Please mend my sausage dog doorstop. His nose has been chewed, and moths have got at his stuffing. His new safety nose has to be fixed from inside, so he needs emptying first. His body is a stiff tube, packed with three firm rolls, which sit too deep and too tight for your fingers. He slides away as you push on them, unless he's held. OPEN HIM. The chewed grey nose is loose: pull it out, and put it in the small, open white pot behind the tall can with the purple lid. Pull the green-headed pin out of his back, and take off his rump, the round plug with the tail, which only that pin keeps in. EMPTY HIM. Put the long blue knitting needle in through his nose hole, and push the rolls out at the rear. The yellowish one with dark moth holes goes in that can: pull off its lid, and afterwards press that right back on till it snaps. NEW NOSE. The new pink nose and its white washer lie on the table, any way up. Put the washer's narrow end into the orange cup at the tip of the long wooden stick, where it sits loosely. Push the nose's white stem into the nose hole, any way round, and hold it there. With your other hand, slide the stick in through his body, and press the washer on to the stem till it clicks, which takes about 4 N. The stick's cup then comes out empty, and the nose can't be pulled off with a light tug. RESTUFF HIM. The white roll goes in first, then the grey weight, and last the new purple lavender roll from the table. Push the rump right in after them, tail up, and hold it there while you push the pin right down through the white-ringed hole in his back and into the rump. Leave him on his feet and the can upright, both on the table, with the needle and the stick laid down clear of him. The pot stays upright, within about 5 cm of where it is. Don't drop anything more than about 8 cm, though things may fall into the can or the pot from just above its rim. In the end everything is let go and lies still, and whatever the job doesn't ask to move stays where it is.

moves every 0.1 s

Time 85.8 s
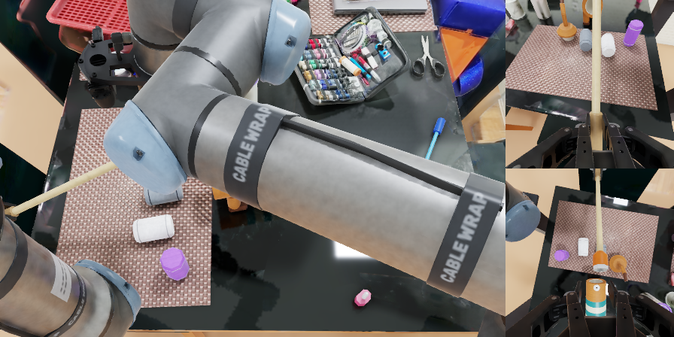C561 R466648345485599496479501598045 L386692335555583510518500402021

R572535463496486516500 L505503500497499518490
R579546459495485518500 L506504501496499523490
R583551456495484518500 L507504501495499526490
R585554454494484519500 L507504501495499528490
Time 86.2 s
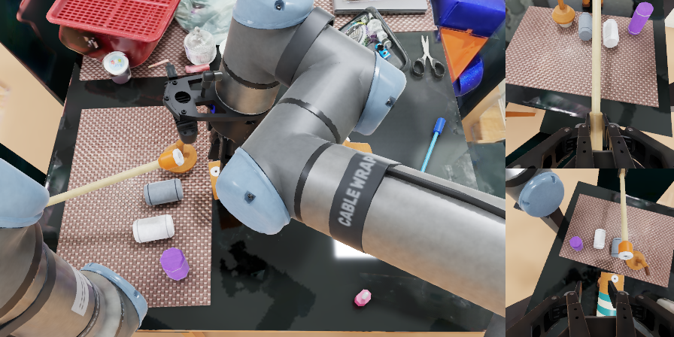C561 R485658336473596489467501594045 L387693335540591507519500402021

R585555453494483519500 L507504501495500529490
R585556453493483518500 L506503501496500525490
R585556453492483518500 L504502501497500521490
R585555453492484518500 L503501501498500514490
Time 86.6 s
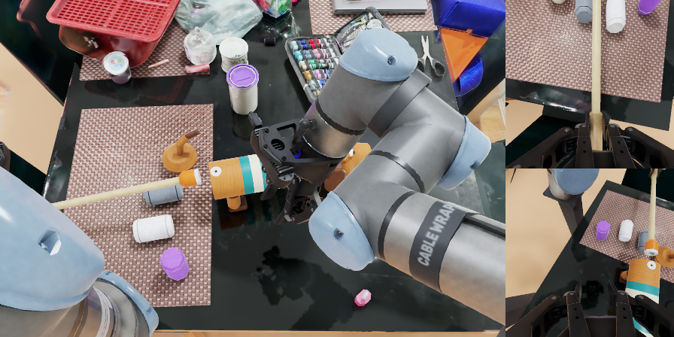C561 R506672325461590478454501589045 L389694335520598504519500402021

R585555453491484518500 L502501501499500509490
R585555453490484518500 L501500501499500505490
R585554453490484517500
R581552454490484516500
